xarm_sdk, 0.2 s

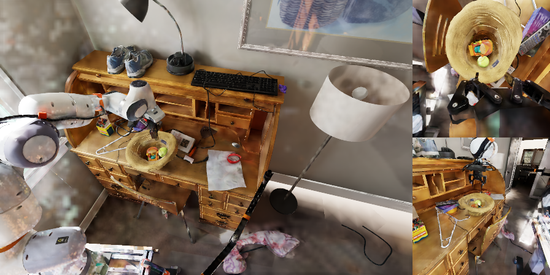R 621 -198 219, 4 -5 -100, 99 12 4, 73. Camera -104 -503 1028, 66 3 -75, 5 -100 0
arm.set_servo_cartesian([620.7, -197.8, 219.2, 177.8, 3.0, 96.6])
arm.set_gripper_position(740)

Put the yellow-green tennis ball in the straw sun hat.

arm.set_servo_cartesian([616.1, -201.8, 230.9, 179.8, 3.9, 95.7])
arm.set_gripper_position(742)
